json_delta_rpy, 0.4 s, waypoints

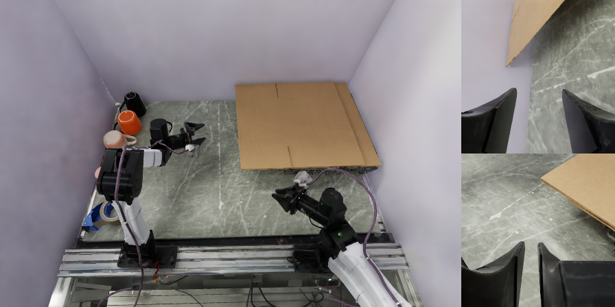R 194 -139 151, 62 77 -17, 77 -63 -5, 18. L 463 142 135, 40 -90 -15, -48 -7 -87, 57. Camera -178 9 956, 55 2 -83, 3 -100 0

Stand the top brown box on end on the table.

{"right": {"position": {"x": -22.0, "y": 23.9, "z": 22.0}, "rotation": {"roll": 2.0, "pitch": -4.2, "yaw": 10.1}, "grip": 0.09}, "left": {"position": {"x": 34.1, "y": -57.7, "z": -9.6}, "rotation": {"roll": 0.6, "pitch": -15.3, "yaw": -14.9}, "grip": 0.63}}
